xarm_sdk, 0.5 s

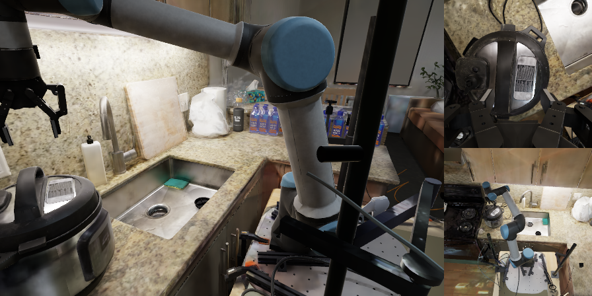R 494 397 514, 7 -5 -100, -53 -85 0, 62. Camera -6 681 661, 33 -87 -37, -93 -36 0
arm.set_servo_cartesian([493.7, 396.8, 514.1, 179.7, -4.8, -32.0])
arm.set_gripper_position(620)

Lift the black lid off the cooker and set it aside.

arm.set_servo_cartesian([513.3, 418.5, 462.5, 179.8, -0.5, -35.2])
